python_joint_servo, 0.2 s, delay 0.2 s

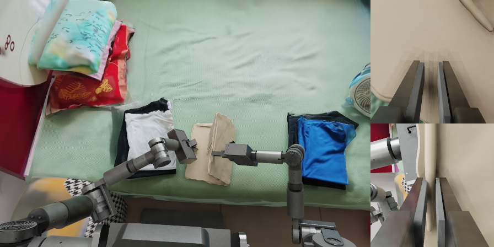R joints 118 -72 -95 -99 78 92 33, 397 -137 171, 17 86 -48, 1 -49 -87, 5. L joints -110 -101 150 -90 -13 74 -1, 475 -55 13, 25 -51 -82, -90 -44 0, 9. Camera 42 -40 1194, 43 3 -90, 6 -100 -1
right.servo_j([2.055, -1.248, -1.650, -1.725, 1.366, 1.603, 0.573])
right.gripper.move(0.005)
left.servo_j([-1.927, -1.760, 2.626, -1.563, -0.221, 1.284, -0.012])
left.gripper.move(0.009)

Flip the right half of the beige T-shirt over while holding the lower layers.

right.servo_j([1.983, -1.230, -1.571, -1.677, 1.487, 1.577, 0.473])
right.gripper.move(0.001)
left.servo_j([-1.923, -1.764, 2.627, -1.540, -0.220, 1.262, -0.003])
left.gripper.move(0.008)
